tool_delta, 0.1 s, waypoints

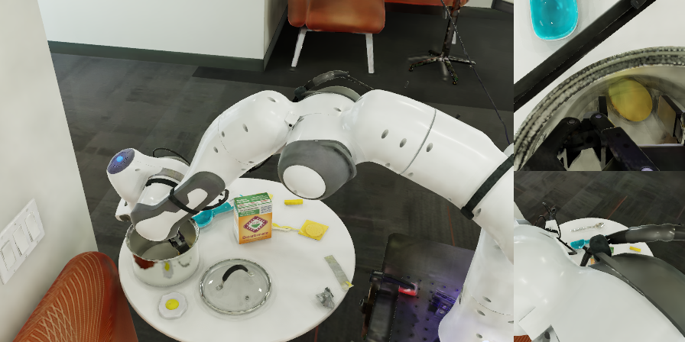R -189 950 963, 27 94 21, 56 3 -83, 53. Camera 973, 0 59 81, 100 0 0

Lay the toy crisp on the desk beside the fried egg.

R498501506501502499501
